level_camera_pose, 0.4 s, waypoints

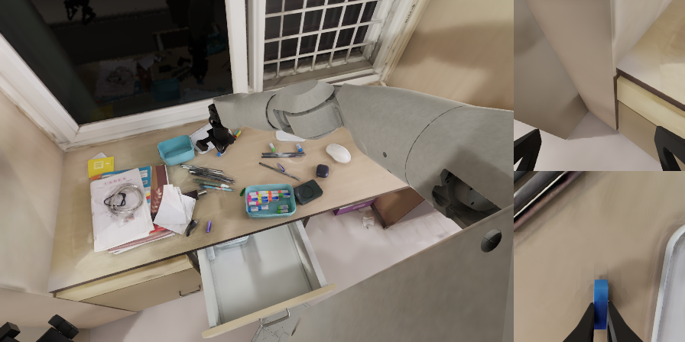R -145 842 644, -10 99 -9, -67 0 74, 10. L -513 712 -9, -69 60 39, 57 12 82, 89. Base. Head -57 57. Camera 866, 0 84 54, 100 0 0
R464711411490599491433500574010 L372678248431560539557512582089 B500500500 E500500

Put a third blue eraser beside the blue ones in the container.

R463711410490599491434501575006 L372678248431561539557512581089
